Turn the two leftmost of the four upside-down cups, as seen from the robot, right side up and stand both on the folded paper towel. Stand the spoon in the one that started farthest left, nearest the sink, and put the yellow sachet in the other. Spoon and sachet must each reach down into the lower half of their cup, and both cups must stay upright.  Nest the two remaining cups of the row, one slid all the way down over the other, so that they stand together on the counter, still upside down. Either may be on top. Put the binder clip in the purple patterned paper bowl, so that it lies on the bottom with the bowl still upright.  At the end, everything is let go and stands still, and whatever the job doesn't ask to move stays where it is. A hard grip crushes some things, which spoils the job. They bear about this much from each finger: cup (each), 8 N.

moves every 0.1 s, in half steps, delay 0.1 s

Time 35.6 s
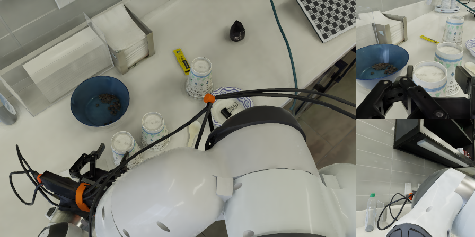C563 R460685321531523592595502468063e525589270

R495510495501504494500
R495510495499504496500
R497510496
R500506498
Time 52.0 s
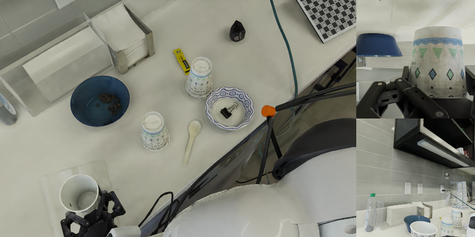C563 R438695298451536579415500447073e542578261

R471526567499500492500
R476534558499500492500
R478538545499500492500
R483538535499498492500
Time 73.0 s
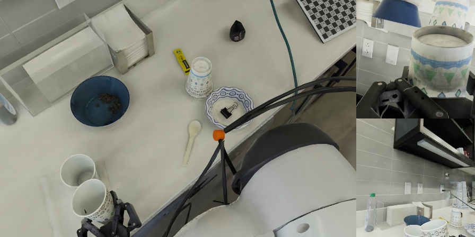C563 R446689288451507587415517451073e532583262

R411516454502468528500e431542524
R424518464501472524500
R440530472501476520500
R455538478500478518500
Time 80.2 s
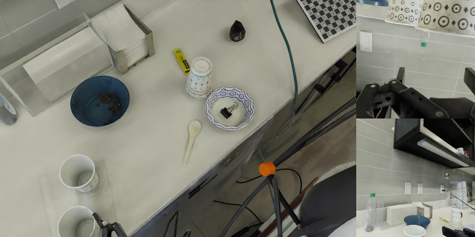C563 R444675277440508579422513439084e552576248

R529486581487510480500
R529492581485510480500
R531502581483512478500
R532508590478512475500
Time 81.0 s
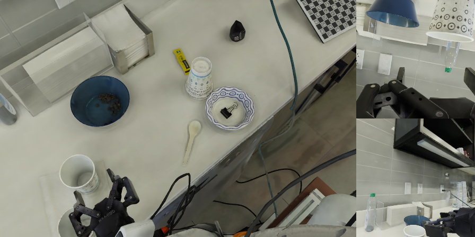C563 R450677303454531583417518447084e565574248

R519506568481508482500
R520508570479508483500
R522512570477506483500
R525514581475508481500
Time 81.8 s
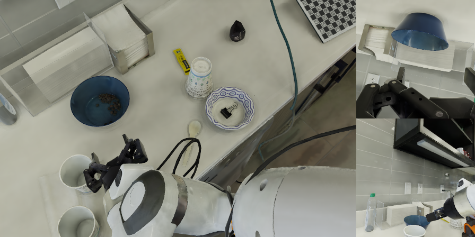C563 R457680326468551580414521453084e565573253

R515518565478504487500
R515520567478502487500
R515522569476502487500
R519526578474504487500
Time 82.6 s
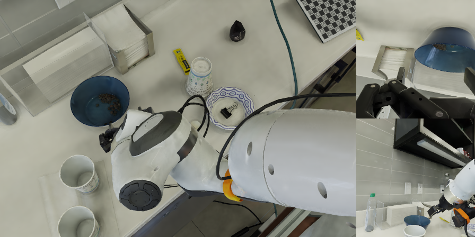C563 R465686347482569570413522456084e561574261

R513516565479500493500
R513516569479500493500
R514518571477498495500
R517520580475500493500
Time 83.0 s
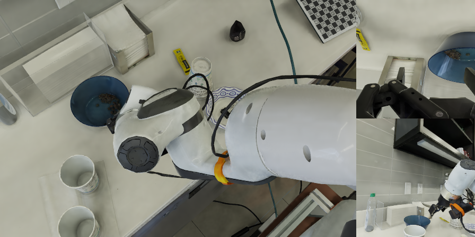C563 R470689357488577563412522457084e558575266

R511512567481498496500
R512514573481498496500
R512514575480498499500
R518516584475500497500
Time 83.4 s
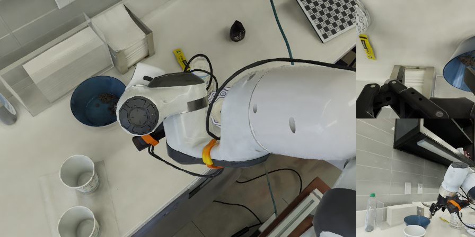C563 R474692367492583555412520457084e555576272

R512510573482498500500
R514510577482498500500
R517512580482498500500
R522514590480498499500
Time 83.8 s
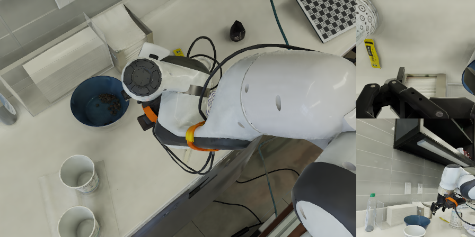C563 R478695377494589545412517457084e552579277

R516508576486498498500
R521510580484498498500
R523512580481500496500
R526512589477500497500
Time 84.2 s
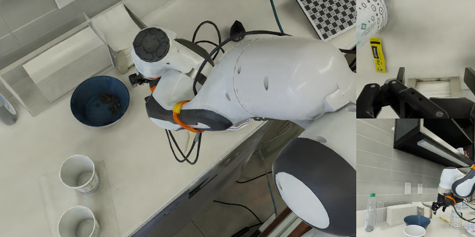C563 R483698387496593537411514456084e550581284

R520506576484500498500
R521510580482500498500
R523512582480500499500
R526514589476500499500
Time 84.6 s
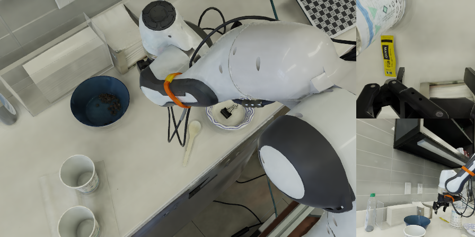C563 R487700396498596529411512456084e548585291

R519508578482500500500
R521512582480500501500
R521516580478500501500
R523516582476500501500
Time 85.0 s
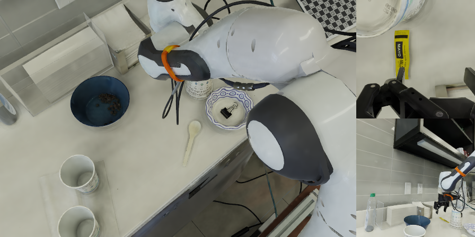C563 R492703405501598518410508457084e547591299

R521512580480500503500
R516514571482500504500
R508514559484498504500
R504514548486498504500
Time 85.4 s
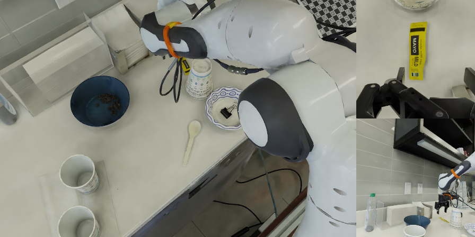C563 R496707414502600508410505457084e546597308

R502510542490498503500
R501506536493498505500
R503502534493498505500
R504498530493498505500
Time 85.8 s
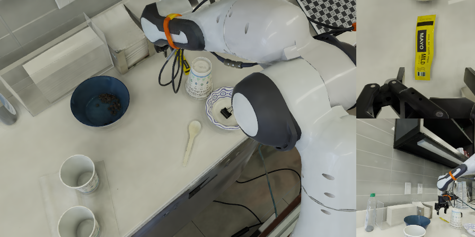C563 R497710417502600503410503457084e546603313

R504498530493500505500
R504498530495500505500
R504496526495498505500
R501492522497498505500
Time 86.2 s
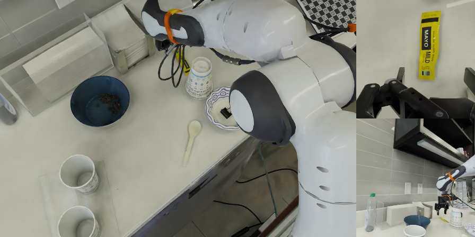C563 R498712419502600500410502457084e546606315

R498490518499498506500
R498488514499498506500
R500486512
R500486512
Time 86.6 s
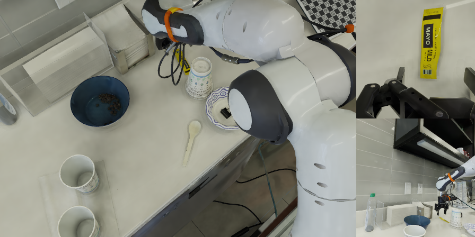C563 R498712420501600499410501457084e546607317

R501488510
R501494508
R500498502
hold
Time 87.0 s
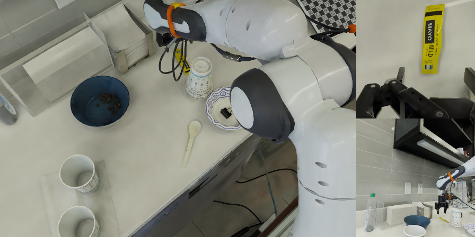C563 R498710422500600499410499456084e546607317

hold
hold
hold
hold
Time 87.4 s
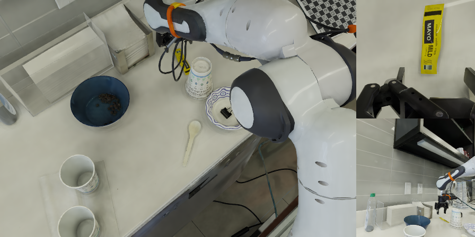C563 R498711421499600499410499456084e546608317

hold
R502514502502504500460
R503526504502506500460
R503536506502508500462
R503532506502508500472
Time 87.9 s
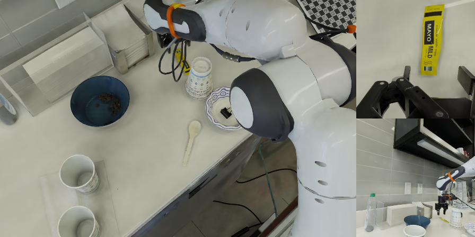C563 R498713421500600498410499457054e546608318

R501530510504508499483
R499524510504506499493
R500522512506506501500
R498516512506506501500
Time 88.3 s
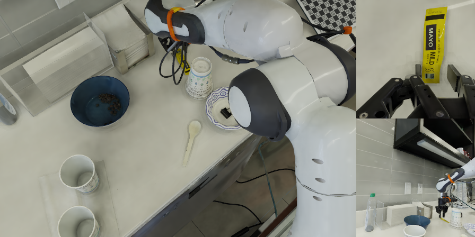C563 R499716420500600497410499457042e546610319

R498516512506506501500
R500516512506506501500
R498516512506506501500
R499514510506506499500
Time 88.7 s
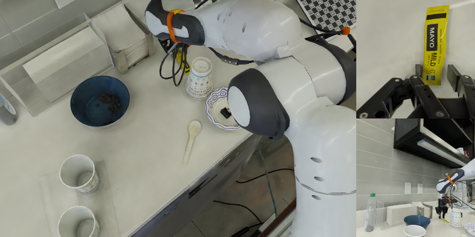C563 R499719421500600497410499457042e546611319

R499512510506506499500
R497510510506506499500
R497508510506506501500
R497506510506506501500
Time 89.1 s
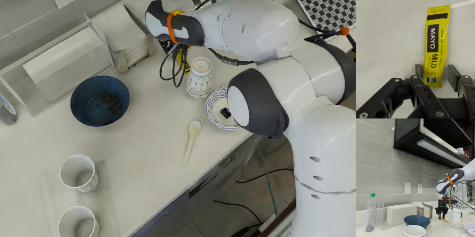C563 R499719421500600497409499458042e546611319

R497506510506506501500
R497506510506506499500
R497506510506506499500
R499506508506504499500
R501506504
R502506502
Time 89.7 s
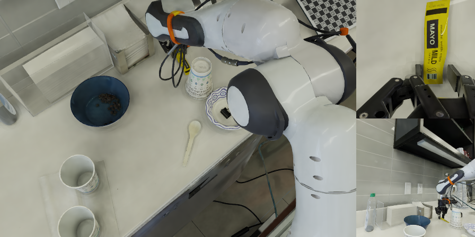C563 R498719422499600499408499460042e546611320

R504506497
R505506495
R505506495
R505506495
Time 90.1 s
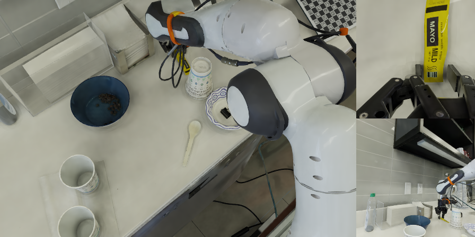C563 R498719423499600500408499460042e546611320

R505506495
R505506495
R505506495
R505506495500498498460
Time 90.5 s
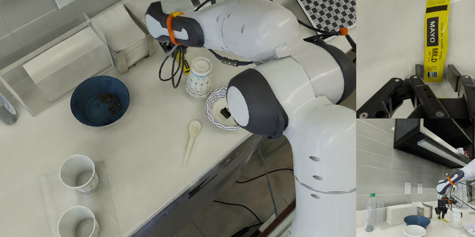C563 R498719423500600500408500460040e546611320

R505506495500498498460
R503506494498500500461
R505510493498500500471
R505508493498500500472
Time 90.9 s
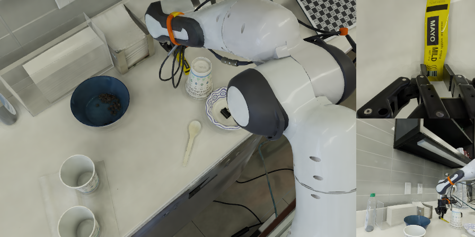C563 R498719423500600500409500459028e546611319

R505508493498500500472
R505508493
R505508493
R505494493
R505480493
R505462493
R505444493
R505418493
R505394491
R507406489
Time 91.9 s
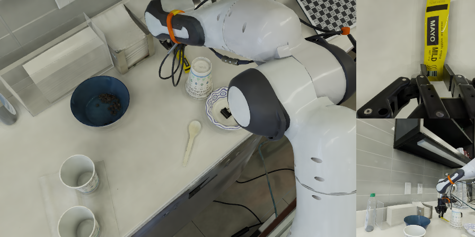C563 R498712424499600502409500459028e546609318

R506428487
R507454489
R507472489494500499490
R507478489494500497490
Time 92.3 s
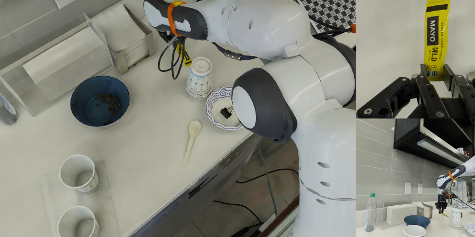C563 R498708423499600502409500459028e547607317

R507478489
R505478493
R502480498
R502486500
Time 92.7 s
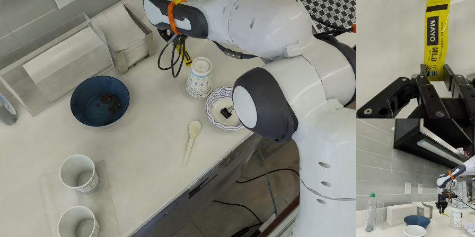C563 R498706422500600499409500459028e547606317

R500494500
hold
R500504498
R500504500
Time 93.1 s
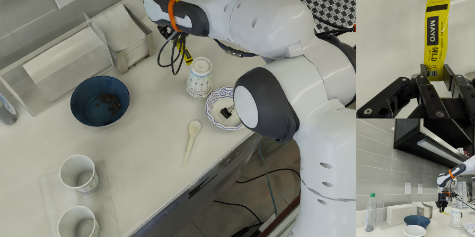C563 R499705422500600499409500459028e548606316

R500504500
R500504500
R500504500
R500504500
R500504500
R500504500
R480482487499504510490
R460460473498506518490
R432438447498500531490
R413418423497492539490
R417418412499484538490
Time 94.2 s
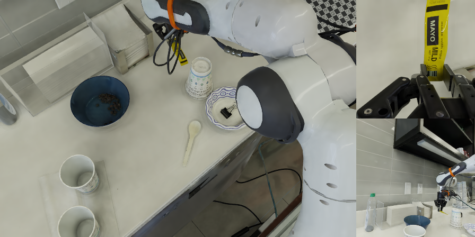C563 R490699418491600497409490461028e549603314

R431428410503476536490
R444440415505474534490
R465460434505480525490
R469464434505480525490
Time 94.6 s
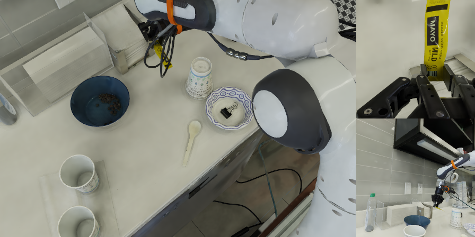C563 R478689405475597495416476451028e553595307

R467464432505478525490
R459460425508474529490
R470464440507480523490
R471464435509480523490
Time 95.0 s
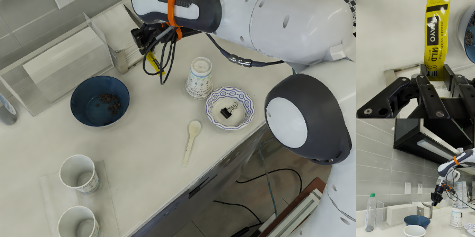C563 R472685396466594492424468443028e555590303

R470462431509478525490
R465460424512476527490
R476466439511482523490
R477466436513482522490
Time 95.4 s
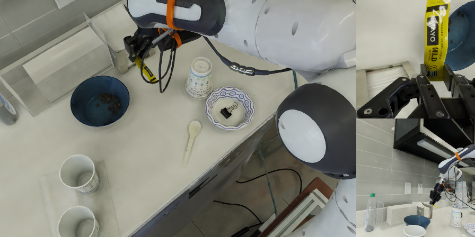C563 R466681386458590489435461435028e556586297

R477466433513480524490
R472464425514478526490
R482470442513482520490
R484470440513482520490
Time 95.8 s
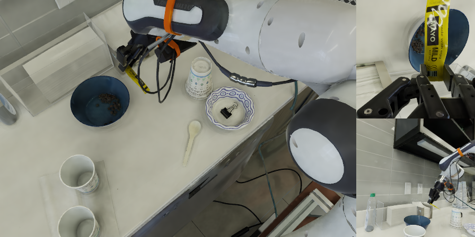C563 R460677375450585485447457427028e557583290

R481470436515482522490
R476468427516480526490
R486472443515484520490
R488472441515484520490
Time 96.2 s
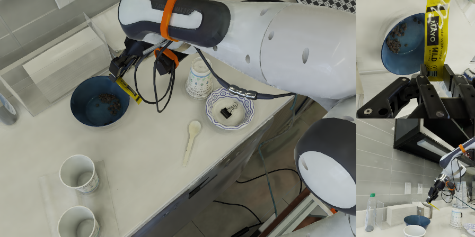C563 R455673364444581481460454421028e557580284

R485472437517482522490
R480470428518480526490
R488474443515484520490
R489472437515482520490
